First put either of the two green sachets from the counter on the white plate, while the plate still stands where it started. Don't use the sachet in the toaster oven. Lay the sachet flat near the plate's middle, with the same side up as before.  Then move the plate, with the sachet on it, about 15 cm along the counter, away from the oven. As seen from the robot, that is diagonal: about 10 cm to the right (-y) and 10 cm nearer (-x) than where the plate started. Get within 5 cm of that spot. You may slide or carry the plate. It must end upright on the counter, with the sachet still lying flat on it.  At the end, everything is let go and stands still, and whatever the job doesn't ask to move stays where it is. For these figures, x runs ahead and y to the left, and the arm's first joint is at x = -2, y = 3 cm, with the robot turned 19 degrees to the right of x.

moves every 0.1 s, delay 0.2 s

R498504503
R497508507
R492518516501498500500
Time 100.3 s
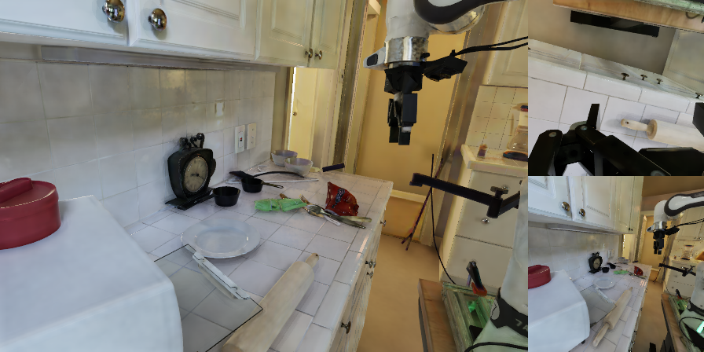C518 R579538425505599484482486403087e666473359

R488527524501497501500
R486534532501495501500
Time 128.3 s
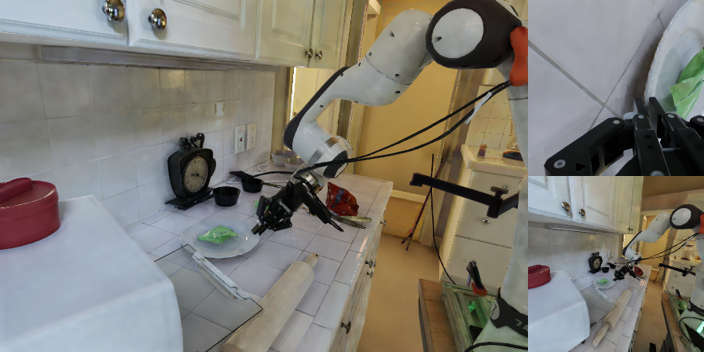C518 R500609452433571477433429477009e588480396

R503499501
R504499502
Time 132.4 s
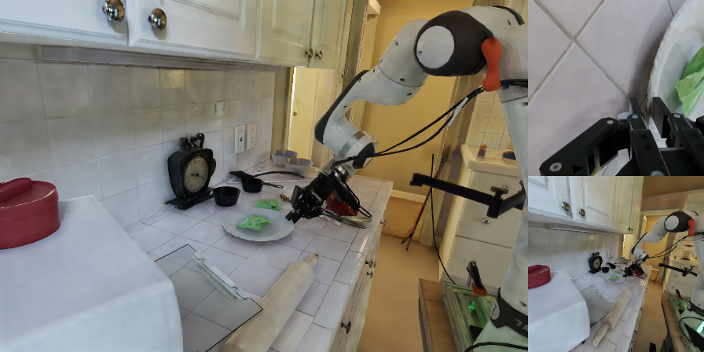C518 R527610476434572477432430477021e593482406

R496495496
R496495496
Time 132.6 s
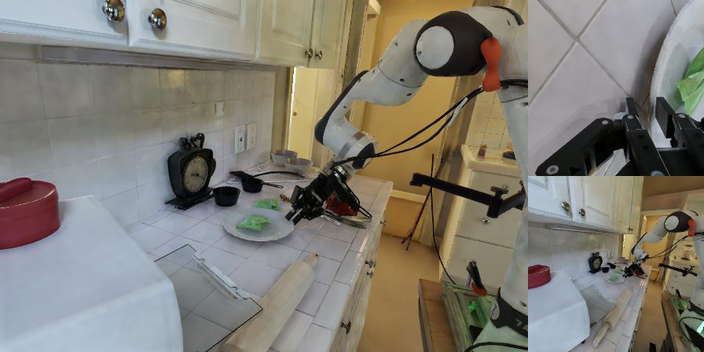C518 R527610476434572477432430477024e593482406

R497495497
R497495498
R498495499
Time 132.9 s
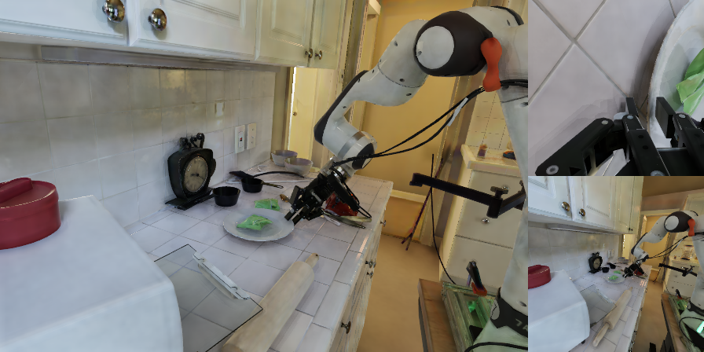C518 R527610475434572477432430476024e593482406

R499496499
R502496499
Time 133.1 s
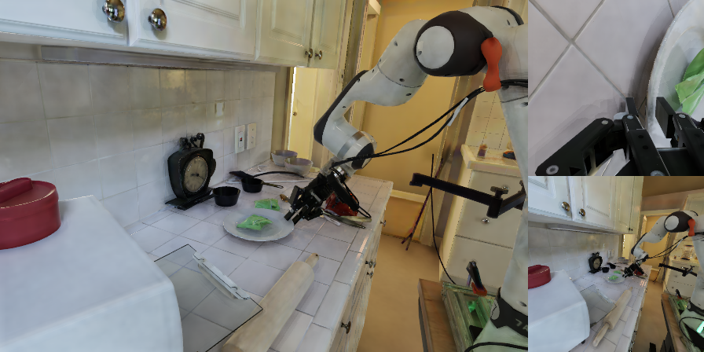C518 R526610475434572476432430476024e593482406

R505496500
R511493501
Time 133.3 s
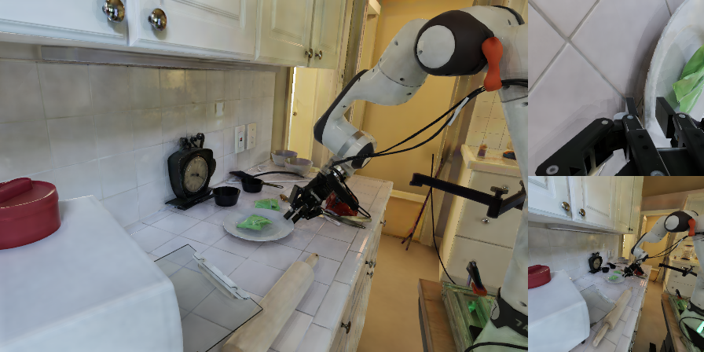C518 R526609475434571477433430476024e593482406

R517489503
R521480504
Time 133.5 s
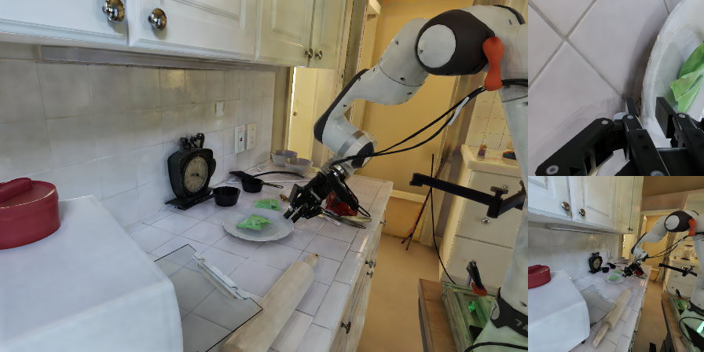C518 R526609476434571477433430476024e593482406

R524472502
R521465499498499500540
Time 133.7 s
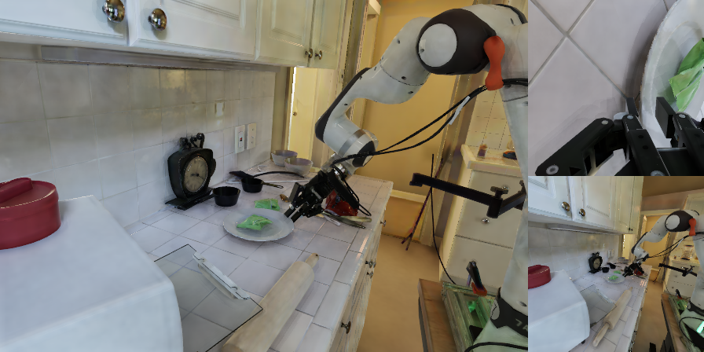C518 R526608476433571478433430476024e593481406

R517460496497499500540
R513463494496499499540
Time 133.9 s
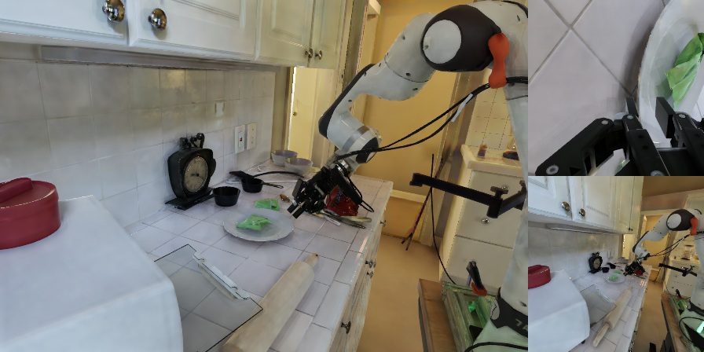C518 R529604479433571479433430475026e596480404

R511467492496499499540
R510477492496499498540
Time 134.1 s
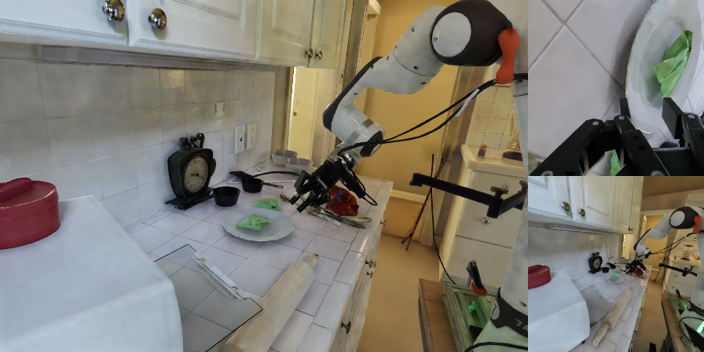C518 R530598479432571479434429475042e599477403

R509485492496499498531
R509493492496499498522
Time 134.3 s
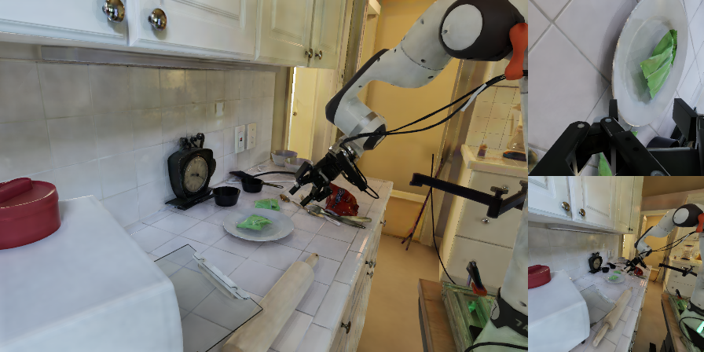C518 R531593479432570479434429475061e602475401

R509499492496499498512
R509501493497499497500
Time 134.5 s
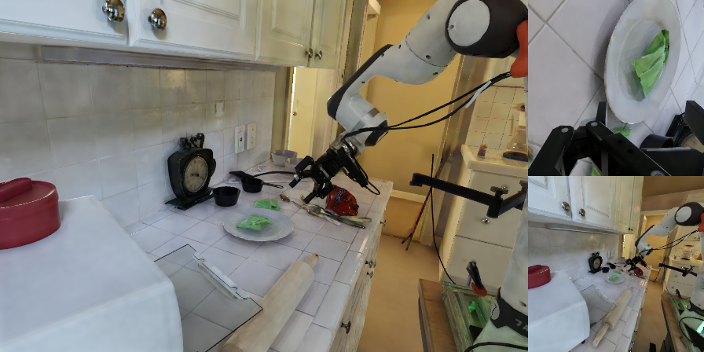C518 R531590479432570479435429475079e603474400

R509502493497499497500
R508501494497499497500
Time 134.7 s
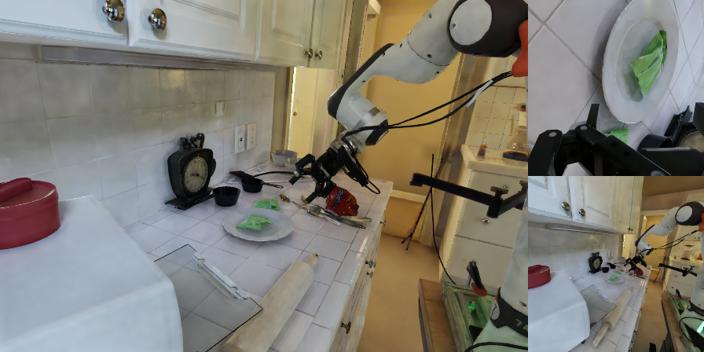C518 R531590479432570479435428475087e603474400

R508501494497500497500
R507500495497500498500
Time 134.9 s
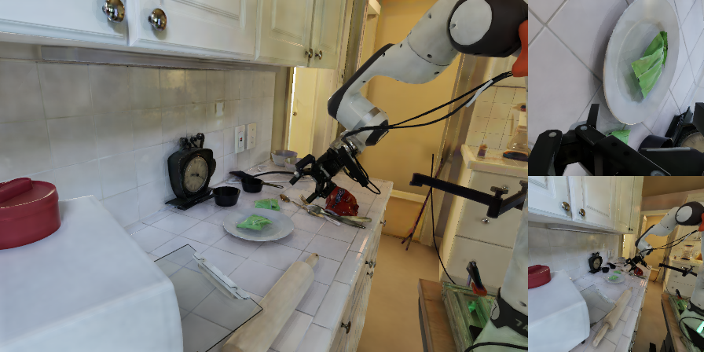C518 R531590479432570479434429475087e603474400

R504499497
R502499498
